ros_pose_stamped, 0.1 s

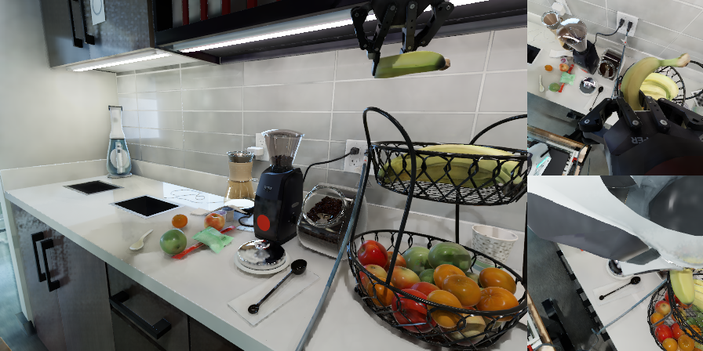R 507 -402 473, 50 14 -86, 31 -95 2, 35. Camera 2 -464 381, 84 50 -22, 51 -86 3
pose: {position: {x: 0.5070, y: -0.4024, z: 0.4728}, orientation: {x: -0.951, y: -0.152, z: -0.267, w: 0.032}}
gripper: {position: 0.0354}

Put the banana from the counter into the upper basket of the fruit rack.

pose: {position: {x: 0.5335, y: -0.4483, z: 0.4608}, orientation: {x: -0.952, y: -0.105, z: -0.286, w: 0.013}}
gripper: {position: 0.0352}
